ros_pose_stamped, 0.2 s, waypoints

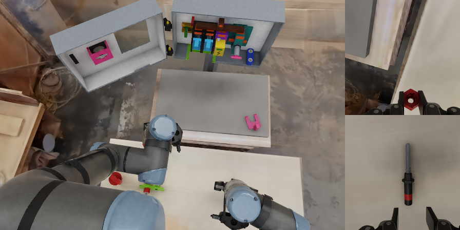R 323 -106 860, 22 -13 -97, 16 98 -10, 40. L 474 224 826, 7 28 -96, -97 -22 -14, 22. Camera 247 80 1769, 35 5 -94, 5 -100 -3
right_pose: {position: {x: 0.3227, y: -0.1064, z: 0.8601}, orientation: {x: 0.076, y: 0.989, z: -0.058, w: 0.113}}
right_gripper: {position: 0.0400}
left_pose: {position: {x: 0.4738, y: 0.2239, z: 0.8261}, orientation: {x: -0.779, y: 0.610, z: 0.060, w: 0.135}}
left_gripper: {position: 0.0220}

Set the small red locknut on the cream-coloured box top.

right_pose: {position: {x: 0.3227, y: -0.1065, z: 0.8598}, orientation: {x: 0.076, y: 0.989, z: -0.058, w: 0.113}}
right_gripper: {position: 0.0396}
left_pose: {position: {x: 0.4250, y: 0.2480, z: 0.8194}, orientation: {x: -0.682, y: 0.654, z: 0.222, w: 0.242}}
left_gripper: {position: 0.0000}
